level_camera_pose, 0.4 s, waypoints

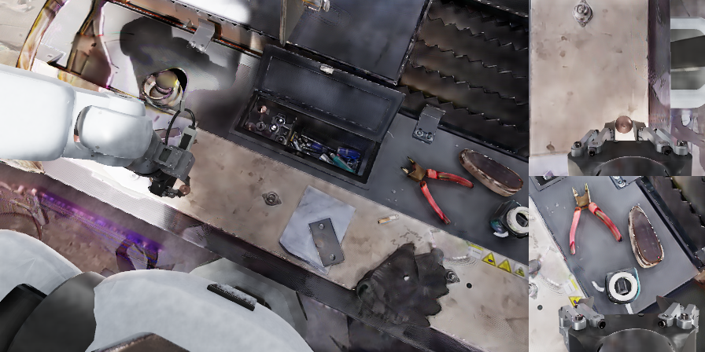R 576 647 110, -14 97 21, 82 0 57, 89. L -178 725 192, 10 99 -4, -39 0 -92, 25. Camera 773, 0 96 29, 100 0 0
R644662277486597521582500557089 L455681298510599496461500408025

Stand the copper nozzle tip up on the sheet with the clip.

R644662278486597521582500557090 L432681308511599500511499401011
